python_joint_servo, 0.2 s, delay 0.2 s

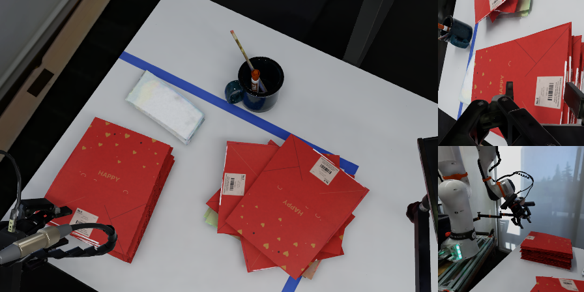R joints 20 -7 32 -158 -58 121 28, 328 144 169, 50 -60 -62, -71 11 -69, 61. Camera 50 -183 1251, 40 5 -91, 12 -99 0
arm.servo_j([0.350, -0.130, 0.561, -2.760, -1.014, 2.107, 0.487])
arm.gripper.move(0.061)

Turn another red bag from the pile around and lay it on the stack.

arm.servo_j([0.378, -0.263, 0.557, -2.822, -0.936, 2.127, 0.430])
